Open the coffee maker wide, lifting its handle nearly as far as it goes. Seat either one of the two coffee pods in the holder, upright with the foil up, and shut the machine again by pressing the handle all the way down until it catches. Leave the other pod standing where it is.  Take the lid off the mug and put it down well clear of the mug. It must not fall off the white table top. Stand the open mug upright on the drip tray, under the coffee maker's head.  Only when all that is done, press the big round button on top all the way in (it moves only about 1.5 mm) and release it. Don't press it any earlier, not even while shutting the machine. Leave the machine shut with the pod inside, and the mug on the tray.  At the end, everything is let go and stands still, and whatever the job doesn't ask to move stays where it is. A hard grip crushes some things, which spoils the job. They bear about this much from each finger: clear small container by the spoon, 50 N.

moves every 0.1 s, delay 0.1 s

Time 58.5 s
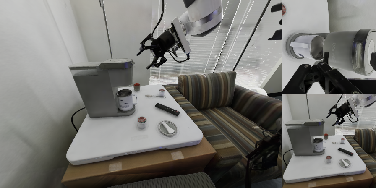C530 R502524360422556472442419499072e643446316

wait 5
R486500500
R472500500
R469500501
R466502502
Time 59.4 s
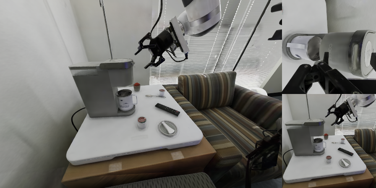C530 R498523359422556471442418498072e641446316

R467503505
R471503507
R474501507
R483495506
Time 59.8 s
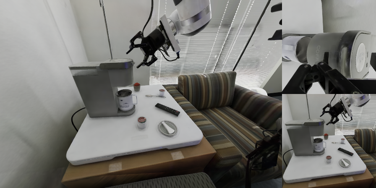C530 R489522359422556471442418497072e634448316

R490490506
R495485506
R496482505
R493476505
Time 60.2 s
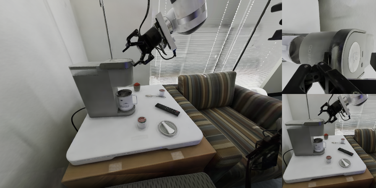C530 R487520359422556471442418498072e631448316

R491471505
R488468504
R487469501
R487475499500502498500
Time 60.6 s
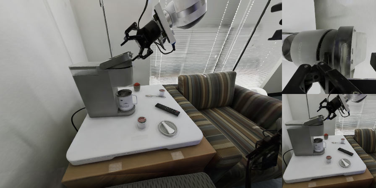C530 R485513360422555471443418498072e631447315

R486479499500502498500
R483477500
R479475500
R477473500500501497500
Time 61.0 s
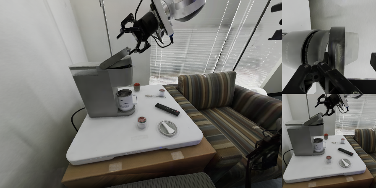C530 R481507360422555471443418498072e628445313

R476473500500501496500
R474475501501502495500
R472476501501502494500
R470477502501502494500
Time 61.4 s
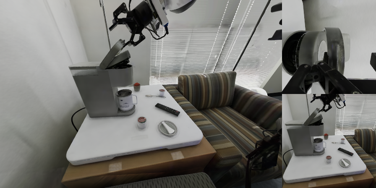C530 R475499359423556471442419498072e622445312

R470478502501502494500
R474482503501502495500
R479486503501502496500
R483490504500502497500
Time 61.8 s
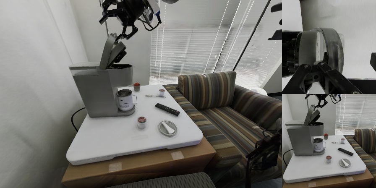C530 R468495359425560471438421498072e615445309

R486492504
R486493504
R486493504
R487494504
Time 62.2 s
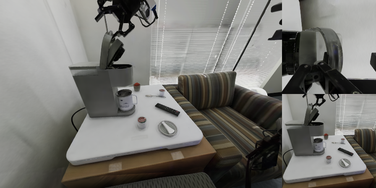C530 R465492359427562471436423497072e611446308

R490495504
R492496504
R494497504
R494498504
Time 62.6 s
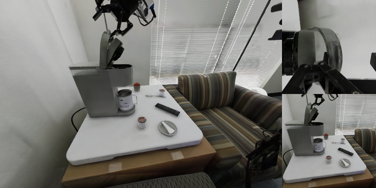C530 R463491359427561471436423498072e609447308

R495498503
R495499503
R496500502
R498500502
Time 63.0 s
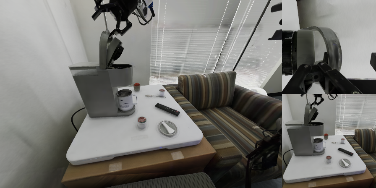C530 R462491359426562472436423499072e608448307

hold
hold
hold
R501502500
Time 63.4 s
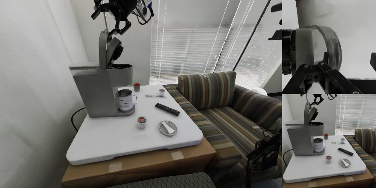C530 R462491360426561472436423499072e608448307

R501502499
R501502498
R501502498
R501502498
R501502498
R515498501502498499500
R529493504504496498500
R540490506505495498500
R551491503508491497500
R556494497510487496500
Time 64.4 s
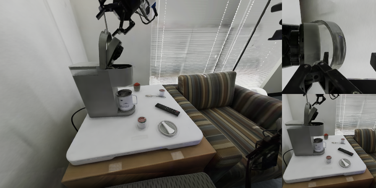C530 R467490363427563473436424496072e611446308

R555498491511486496500
R555502488513485496500
R556504487514484495500
R553505487513485495500
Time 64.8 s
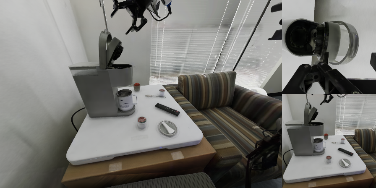C530 R481489364432568471435427481072e619440307

R553510486514484495500
R552516484516483495500
R542515484513485496500
R538522481515484497500
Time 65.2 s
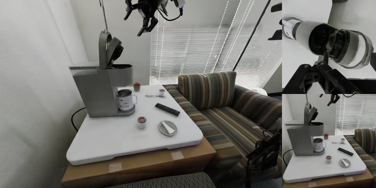C530 R494492363439574471436433463072e626434305

R535528479516482498500
R530536477518481501500
R524541478519481503500
R517532482516485503500
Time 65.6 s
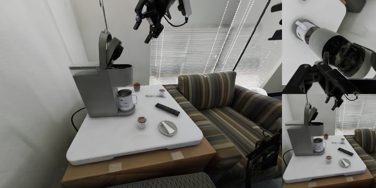C530 R502501359445578471443439445072e631430303

R512533481515486503500
R508534481515486503500
R507533482515487503500
R505536481515486504500
